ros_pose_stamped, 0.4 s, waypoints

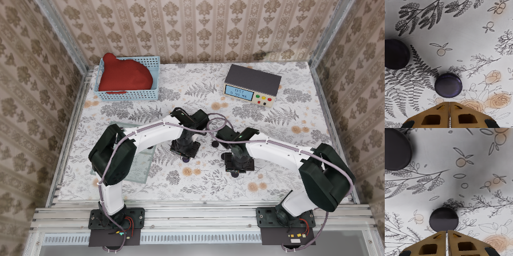R 168 -143 40, 0 -1 -100, -6 -100 1, 0. L 231 51 46, -1 1 -100, -42 -91 -1, 0. Camera -156 -6 944, 49 3 -87, 0 -100 -4
right_pose: {position: {x: 0.1682, y: -0.1434, z: 0.0404}, orientation: {x: 1.000, y: -0.031, z: -0.002, w: 0.003}}
right_gripper: {position: 0.0000}
left_pose: {position: {x: 0.2309, y: 0.0509, z: 0.0464}, orientation: {x: -0.977, y: 0.215, z: 0.004, w: 0.004}}
left_gripper: {position: 0.0000}

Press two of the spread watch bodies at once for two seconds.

right_pose: {position: {x: 0.1664, y: -0.1436, z: 0.0377}, orientation: {x: 0.999, y: -0.032, z: -0.003, w: 0.005}}
left_pose: {position: {x: 0.2313, y: 0.0486, z: 0.0378}, orientation: {x: -0.976, y: 0.217, z: 0.007, w: 0.003}}
